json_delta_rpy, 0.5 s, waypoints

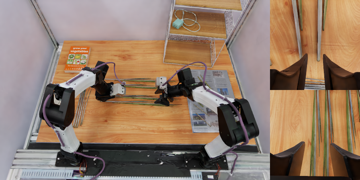R 295 -79 94, 7 87 -49, 100 -3 9, 46. L 319 199 35, 3 -27 -96, -100 1 -4, 23. Camera -168 8 960, 50 2 -86, 2 -100 -2

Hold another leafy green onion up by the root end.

{"right": {"position": {"x": -1.2, "y": -1.0, "z": -1.8}, "rotation": {"roll": -0.4, "pitch": 0.4, "yaw": -0.1}, "grip": 0.55}, "left": {"position": {"x": -7.0, "y": 4.0, "z": -25.5}, "rotation": {"roll": 1.8, "pitch": 4.1, "yaw": -0.6}}}
